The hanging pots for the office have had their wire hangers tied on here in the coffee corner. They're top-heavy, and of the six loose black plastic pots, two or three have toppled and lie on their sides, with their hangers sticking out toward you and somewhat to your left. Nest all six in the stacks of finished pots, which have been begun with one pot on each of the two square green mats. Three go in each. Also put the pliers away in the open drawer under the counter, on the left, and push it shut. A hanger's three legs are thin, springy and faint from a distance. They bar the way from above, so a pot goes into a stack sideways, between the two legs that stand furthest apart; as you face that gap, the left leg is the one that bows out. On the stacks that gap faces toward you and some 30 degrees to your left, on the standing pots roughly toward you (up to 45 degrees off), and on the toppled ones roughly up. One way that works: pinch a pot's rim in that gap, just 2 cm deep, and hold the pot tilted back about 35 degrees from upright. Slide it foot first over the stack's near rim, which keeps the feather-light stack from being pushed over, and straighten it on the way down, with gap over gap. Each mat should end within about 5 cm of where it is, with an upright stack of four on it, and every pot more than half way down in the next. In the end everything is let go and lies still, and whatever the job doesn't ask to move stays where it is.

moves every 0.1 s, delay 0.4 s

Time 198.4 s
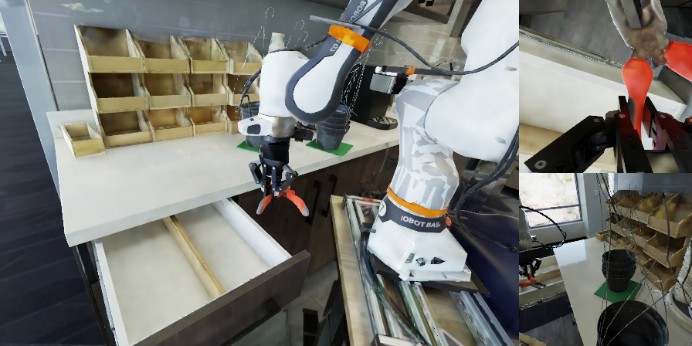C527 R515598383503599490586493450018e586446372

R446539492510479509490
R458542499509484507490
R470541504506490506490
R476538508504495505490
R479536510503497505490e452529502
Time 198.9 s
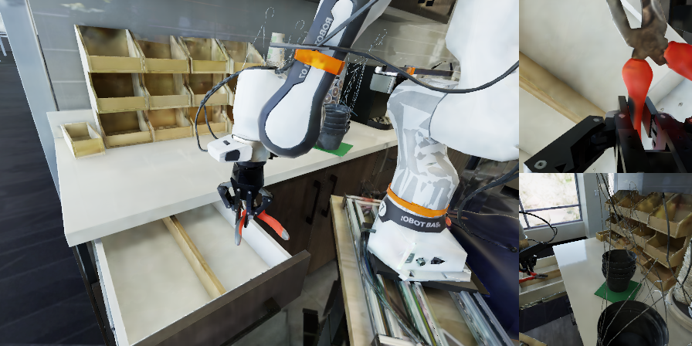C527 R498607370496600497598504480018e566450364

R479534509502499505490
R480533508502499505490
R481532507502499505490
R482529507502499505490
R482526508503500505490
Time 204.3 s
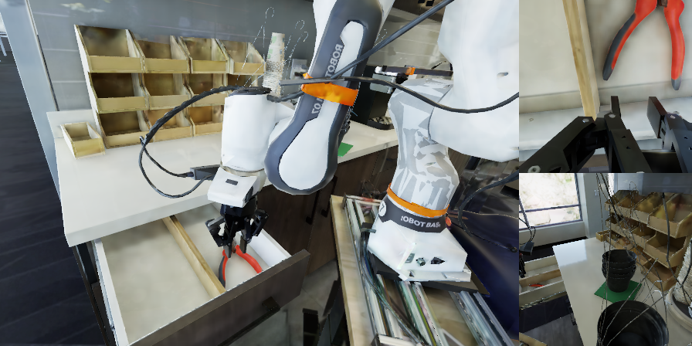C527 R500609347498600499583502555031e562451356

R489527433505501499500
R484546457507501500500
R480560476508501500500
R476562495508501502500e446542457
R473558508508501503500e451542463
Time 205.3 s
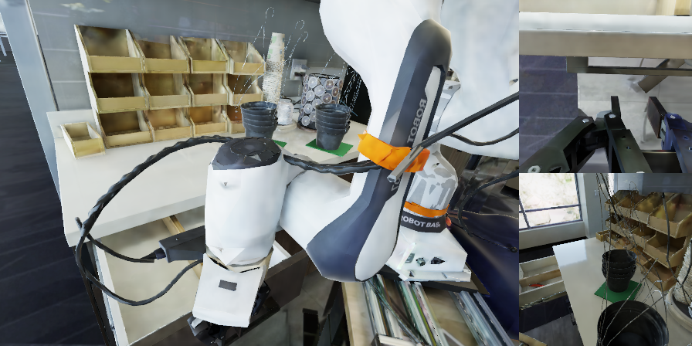C527 R498622315497600503581501559031e553460340

R481512516504499501500
R478512522506499503500
R474512528508498504500
R467512537511499506500
R459512547513500508500
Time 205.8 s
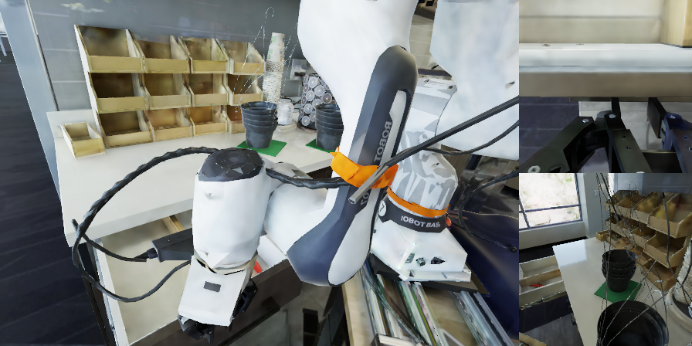C527 R493624319496600505582501558031e549463338

R452512556516500510500e486524473
R447512562517500512500
R444512566518501513500
R442511568519501513500
R441511568520500513500
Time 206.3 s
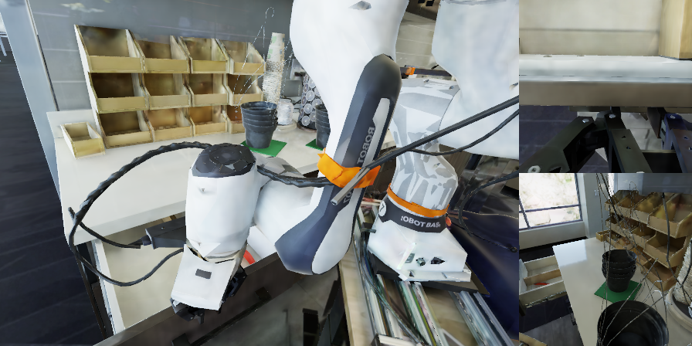C527 R484624332489598515581500559031e548465335

R440510566520499513500
R440509565520499514500e481556456
R439508565520498514500
R442507560518498512500
R445506556517498510500
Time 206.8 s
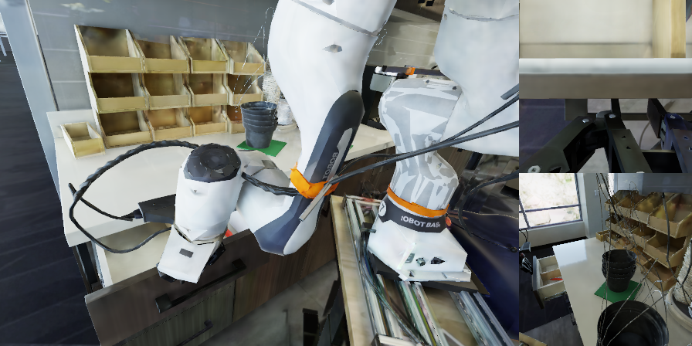C527 R470624353478593530582501557031e545473327

R451505547513498508500
R456504539509497506500
R462504531506497504500
R467504526505497503500
R471503522504497502500
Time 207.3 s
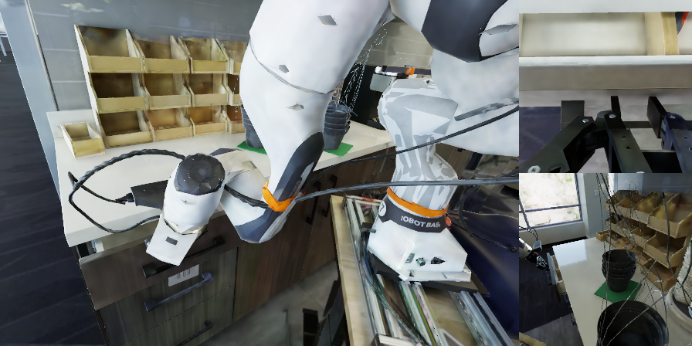C527 R456625373469584545583500556031e539484320

R473503519504497501500e484515510
R478504513503496501500
R482504508503497501500
R485504505502497501500
R487505502502498501500
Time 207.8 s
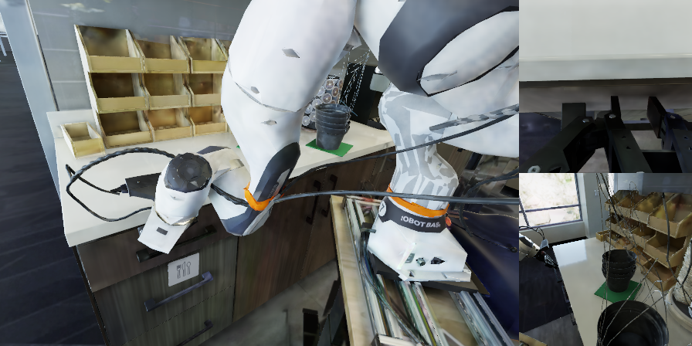C527 R449625382467582548583500556031e534490321

R487505502502498501500
R487505502502498501500
R488504503502498501500
R491503505
R492502506
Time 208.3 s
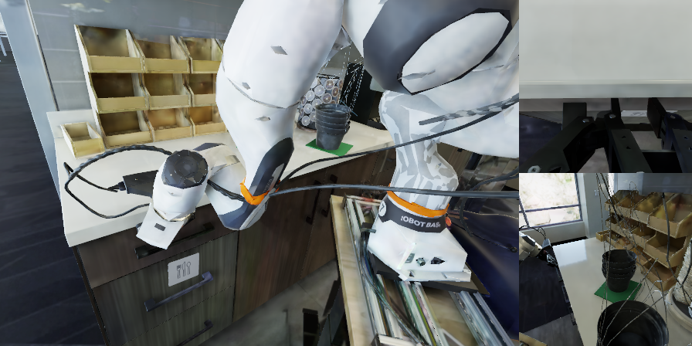C527 R447625383467582547582500558031e533490323

R493501506
R494500507
R495498507
R495497508
R495497508
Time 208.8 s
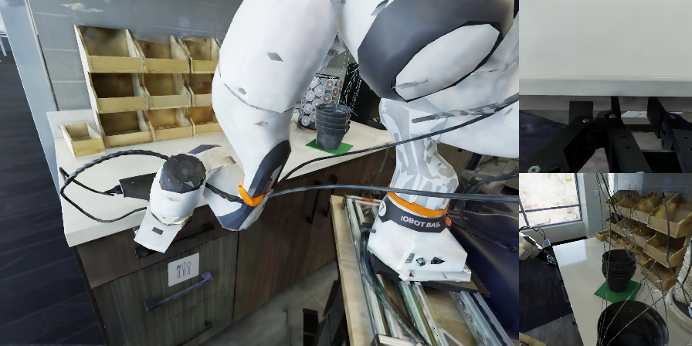C527 R446627382466581547581500559031e532492323

R502493499501501501540
R509490490501501501540
R518485478502501501540
R527480466502500501540
R536480459501500500535
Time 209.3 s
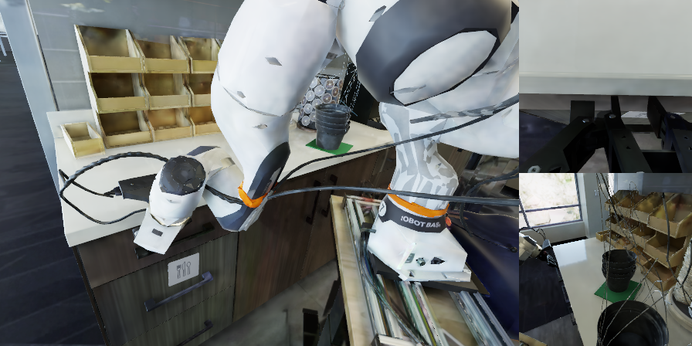C527 R445627382466581547581500559034e532492322

R543482458501501498525
R539486470500502497516
R533488482500503497507
R527490492499503497500
R523492496499503497500
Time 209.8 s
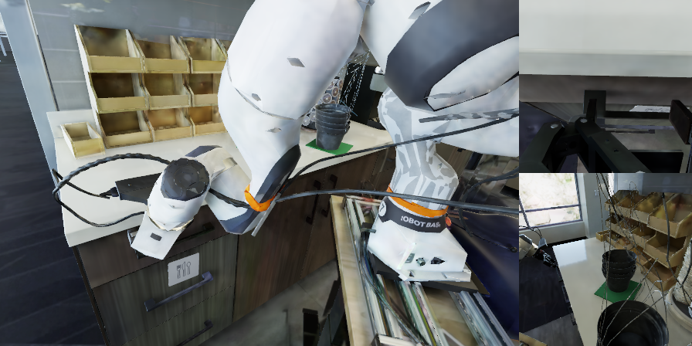C527 R447623374462579548580501560080e537491317

R522493495499502497500
R522494493499502497500
R520494492499501498500
R516495493
R510496496e505490503
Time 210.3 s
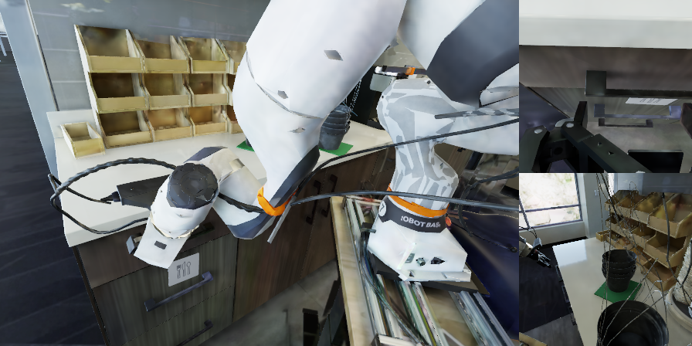C527 R450622371463579549580501560087e542489314

R504497500e501494504
R498498502
R496499503
R496502502
R497503501
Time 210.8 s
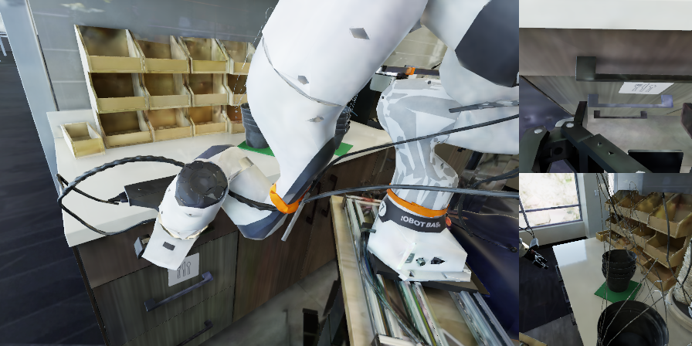C527 R456620368465580549581499559087e544485314

R496503501
R495502501
R495502500
R495502499
R497503498
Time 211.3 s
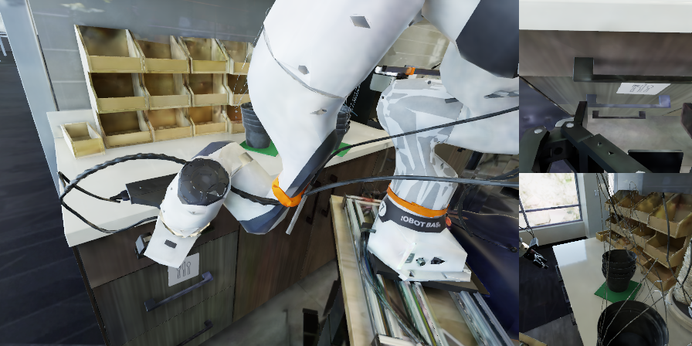C527 R456620369465580549581499559087e544484314

R499503498
R500504498
R500503499
R500502500
R499502501
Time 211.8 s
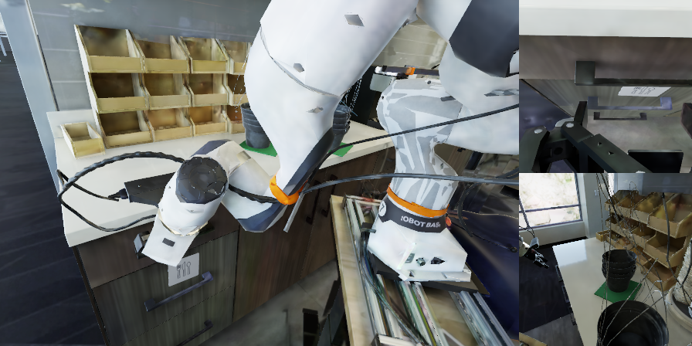C527 R455619369465580549581500559087e544484315

R499501501
hold
hold
hold
hold
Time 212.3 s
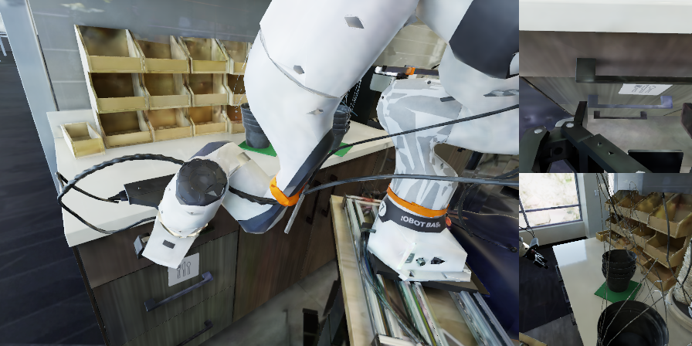C527 R455620369465580549581500559087e544484315

hold
hold
hold
hold
hold
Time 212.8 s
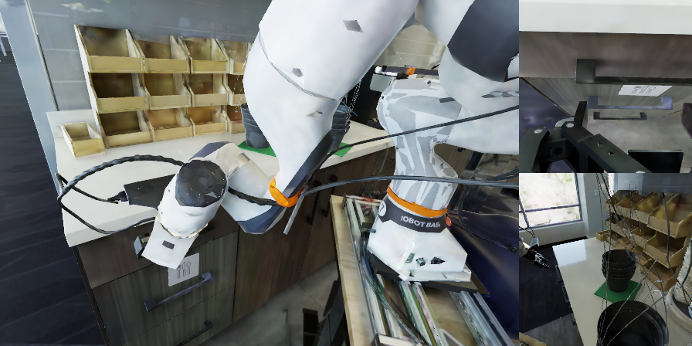C527 R455620369465580549581499559087e544485315

hold
hold
hold
hold
hold
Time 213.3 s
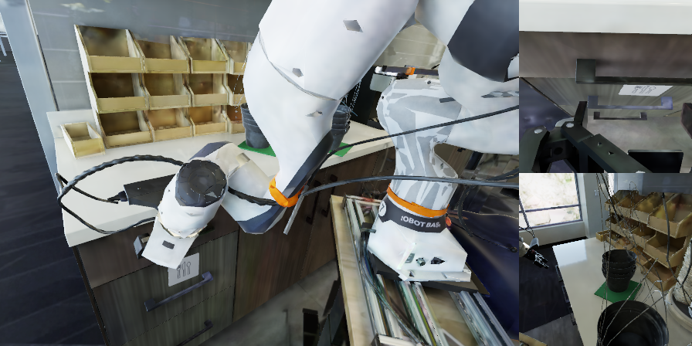C527 R455620369465580549581500559087e544485315

hold
hold
hold
hold
hold
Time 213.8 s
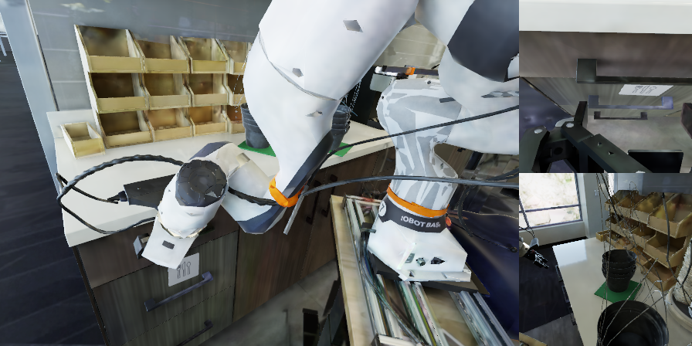C527 R455620369465580549581500559087e544485315

done
